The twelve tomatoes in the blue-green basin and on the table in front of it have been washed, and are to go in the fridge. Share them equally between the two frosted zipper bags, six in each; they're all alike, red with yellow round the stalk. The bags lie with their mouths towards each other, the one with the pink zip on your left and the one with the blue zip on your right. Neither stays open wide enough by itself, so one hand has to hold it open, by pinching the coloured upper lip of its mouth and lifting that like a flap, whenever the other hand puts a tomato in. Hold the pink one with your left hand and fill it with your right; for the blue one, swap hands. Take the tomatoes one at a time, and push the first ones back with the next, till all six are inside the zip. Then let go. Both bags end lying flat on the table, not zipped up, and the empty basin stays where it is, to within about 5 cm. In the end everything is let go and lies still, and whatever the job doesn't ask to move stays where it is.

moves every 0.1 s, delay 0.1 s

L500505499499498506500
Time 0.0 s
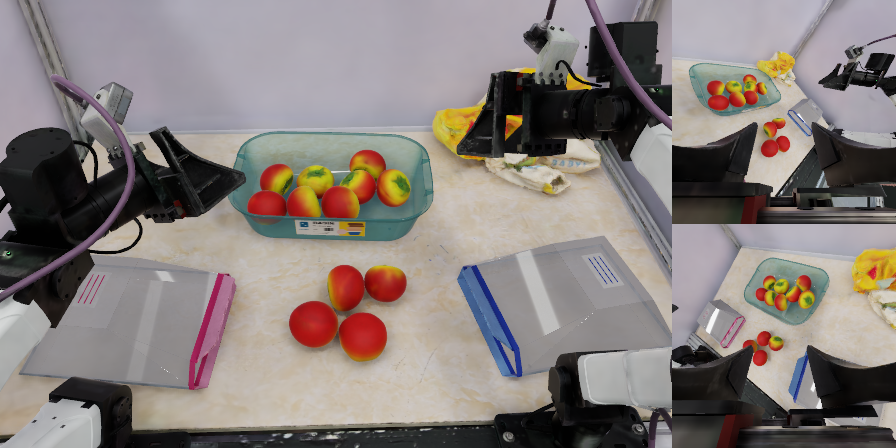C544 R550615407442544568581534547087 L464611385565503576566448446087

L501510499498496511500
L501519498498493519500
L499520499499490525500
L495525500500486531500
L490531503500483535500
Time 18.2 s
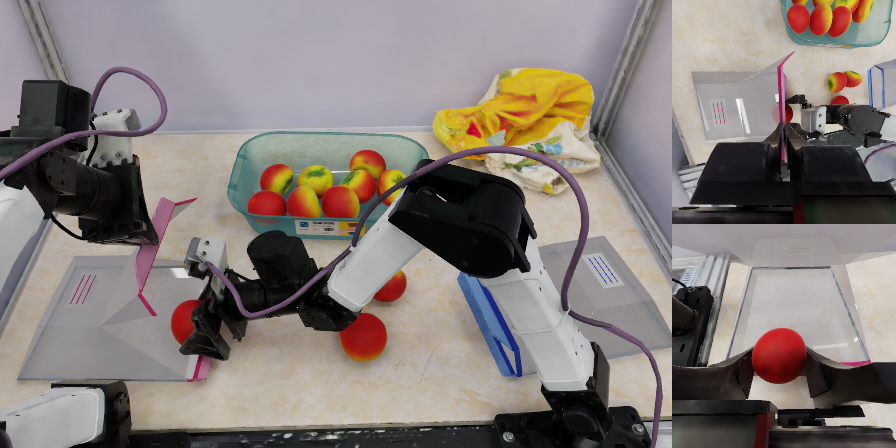C544 R441677376404527505506502600069 L438634382523575561597477492004

R473481500503501510490
R482487498502501507490
R489494496501501505490
R493494495501501505490
R494492495501500505490
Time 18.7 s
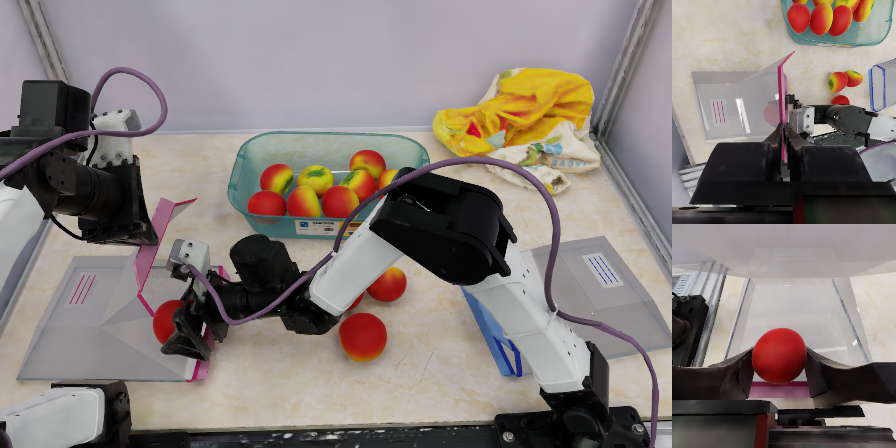C544 R436677376403524505506502600069 L438634382523576561597477491004

R494491496501500505490
R495491496501500505490
R495491496501500505490
R495491495501500505490
R495491496501500505490
R496491496501500504490
R497492498501500503490
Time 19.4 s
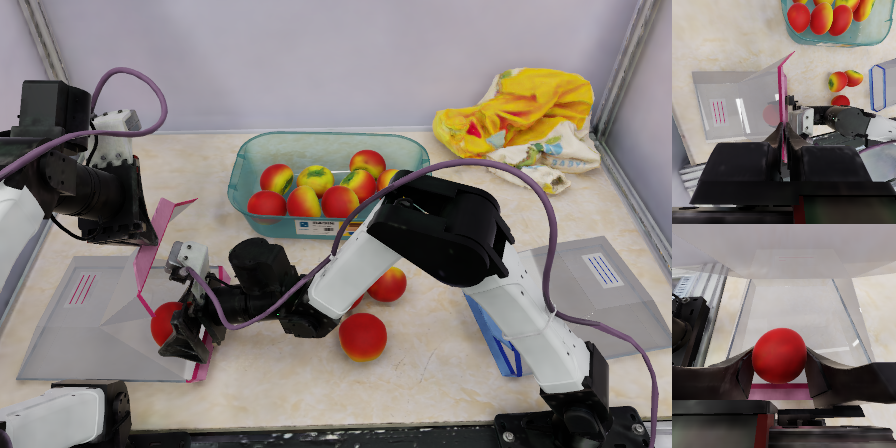C544 R435677375403523506506502600069 L438634382523576561597478491004

R499493501
R500494502
R500495503
R500496502
R501497502
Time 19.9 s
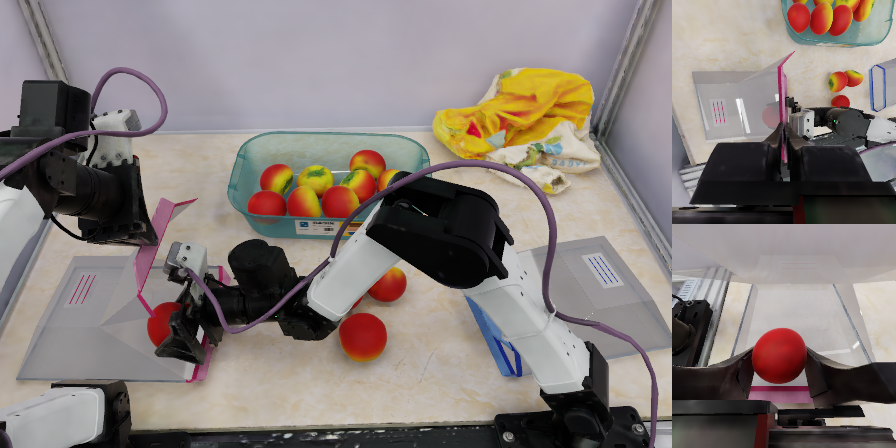C544 R434676374402521506506501600069 L438634382523576561597478491004

R501498502
R501498501
R501498501
R501498501
R501498501
R501498501
R501498501
R501498501
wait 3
R501499501500500500518
R501499500500500500518
R500499500500500500517
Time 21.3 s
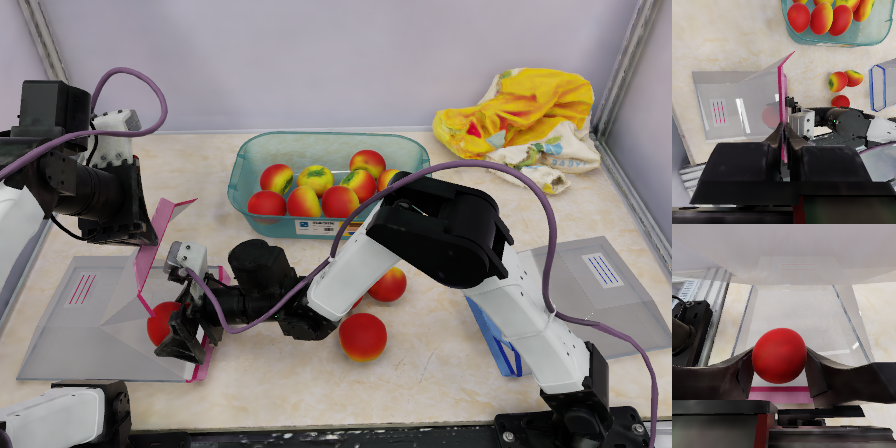C544 R434676375402521506506501600076 L438634382523576561597478491004

hold
R501502500
R501503500
R501503499
R507501498
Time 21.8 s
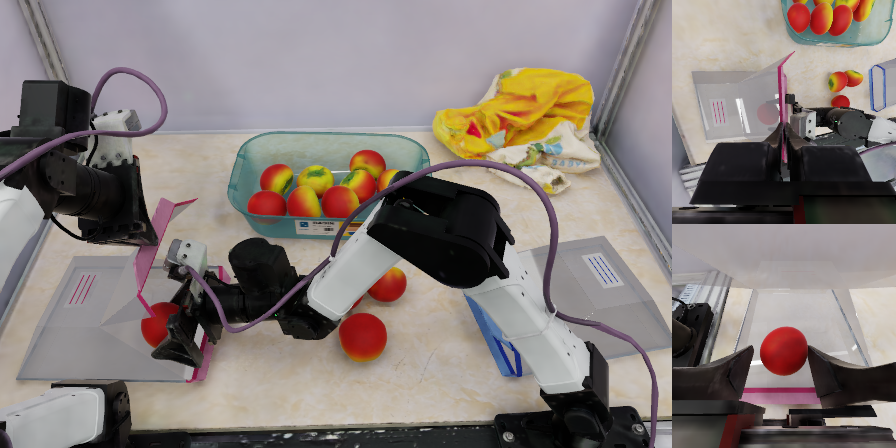C544 R434675375402520506506501600086 L438634382523576561597477491004

R514499498
R525491498
R531482497499500499500
R540473500499501494500
R546468502498501489500
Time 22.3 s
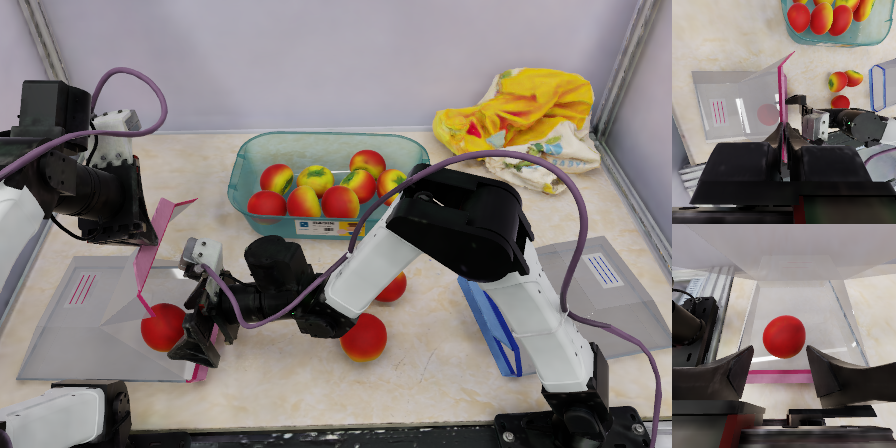C544 R441672374403522507507501600086 L438634382523576561597477491004

R554480507495501480500
R560497510493501473500
R564523512491501465500
R567542510488500459500
R567547509486500456500
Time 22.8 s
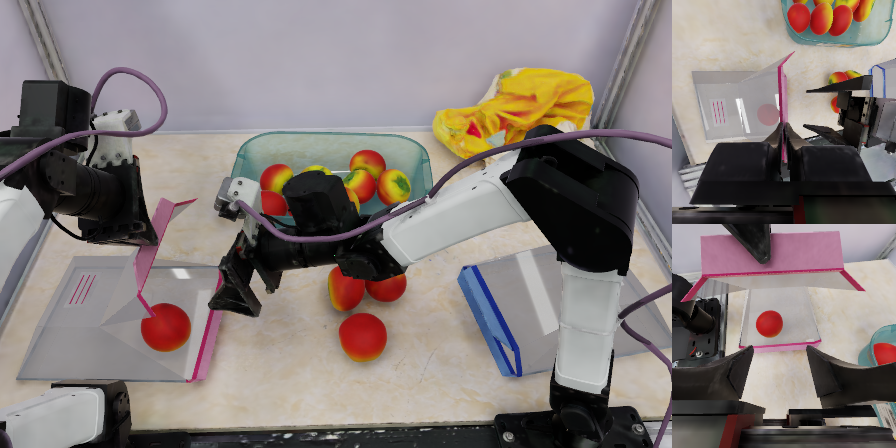C544 R457654380406531513514500599086 L438634382523576561597477492004

R565537510487499458500
R566526511487500458500
R568522510487500458500
R569520509487501456500
R570525508486501454500
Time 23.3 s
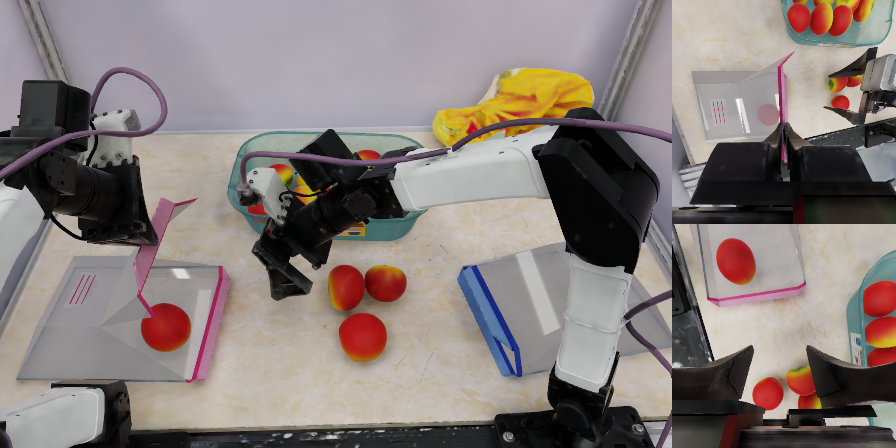C544 R478661390429569512520503598086 L438634382523576561597477492004

R567532504485501454500
R566533500484502454500
R558527496485501459500
R551519496487501464500
R538514494490500474500
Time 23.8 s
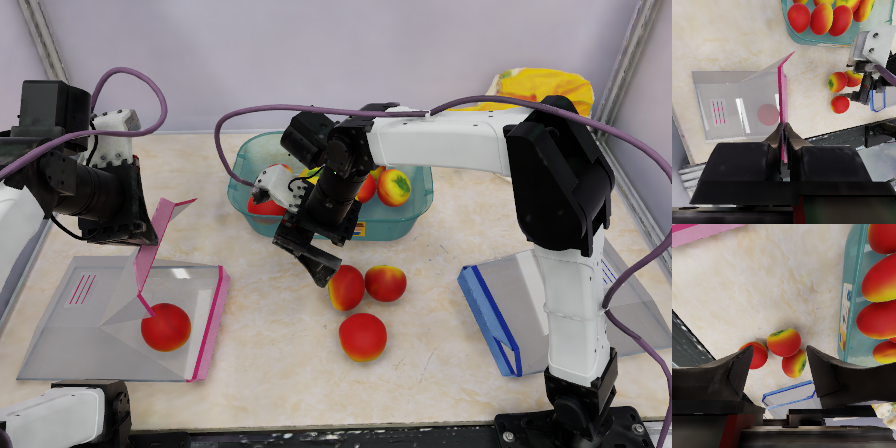C544 R496665398467594508527501596086 L438634382523576561597477492004

R529512492491499481500
R521511491492499487500
R514510492493499490500
R511510494494499492500
R509510495495499492500
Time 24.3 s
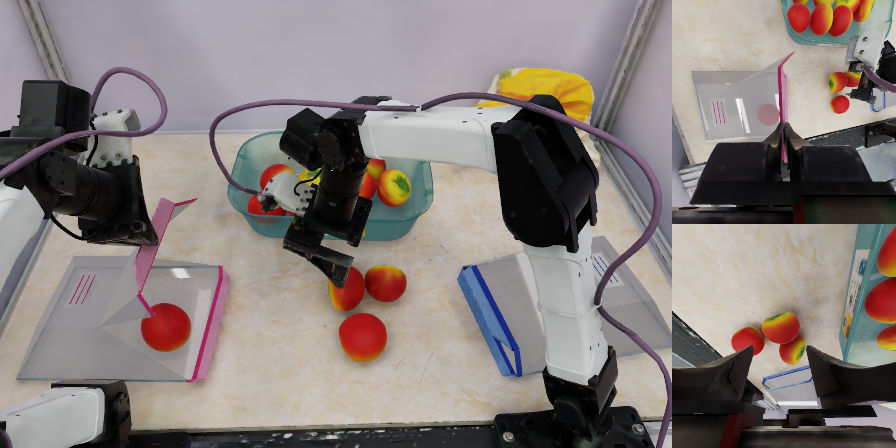C544 R502665397480598505528501596086 L438634382523576561597477492004

R508510495495499493500
R507507496496499495500
R505502497498499498500
R502499499
R500498500
